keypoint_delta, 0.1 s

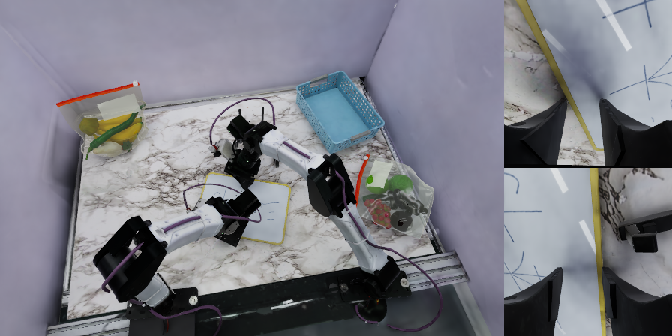R -33 949 467, -39 91 -10, 26 22 94, 45. L -54 952 290, -7 97 24, 43 -19 88, 40. Camera 971, -1 88 48, 100 1 0

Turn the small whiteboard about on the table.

R500515486513498484512505473 L501504515498491520498501512
